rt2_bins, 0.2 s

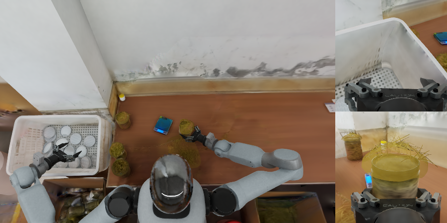R 479 -79 78, 58 73 -34, 78 -62 -1, 84. L 305 569 197, 73 -38 -58, -49 -87 -4, 101. Camera -104 -5 1273, 52 3 -85, 2 -100 -2

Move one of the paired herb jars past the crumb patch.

0 142 109 128 128 127 121 146 128 128 128 128 128 128 0
